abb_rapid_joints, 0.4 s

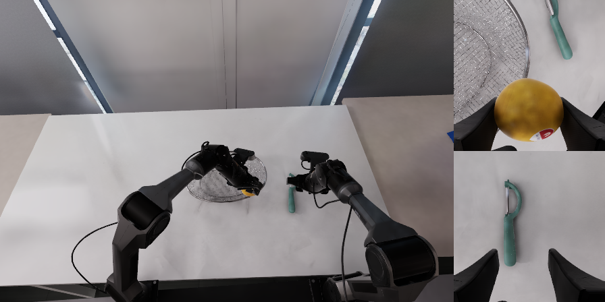R joints 13 85 -53 -3 47 19, 305 -251 123, 28 -1 -96, -12 -99 -2, 53. L joints -40 115 -91 -30 58 7, 308 -55 118, -6 -46 -88, -55 -72 42, 60. Camera -86 7 923, 56 1 -83, -1 -100 -2
T_ROB_R: MoveAbsJ [12.7,85.2,-52.9,-3.4,47.1,19.1], vmax, fine, tool0;
T_ROB_R: g_MoveTo 52.6;
T_ROB_L: MoveAbsJ [-40.3,115.2,-91.2,-30.2,58.3,7.4], vmax, fine, tool0;
T_ROB_L: g_MoveTo 59.6;

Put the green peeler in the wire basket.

T_ROB_R: MoveAbsJ [18.0,86.7,-52.5,-7.2,45.6,26.5], vmax, fine, tool0;
T_ROB_R: g_MoveTo 51.7;
T_ROB_L: MoveAbsJ [-29.3,111.9,-82.3,-52.1,54.3,40.2], vmax, fine, tool0;
T_ROB_L: g_MoveTo 18.5;
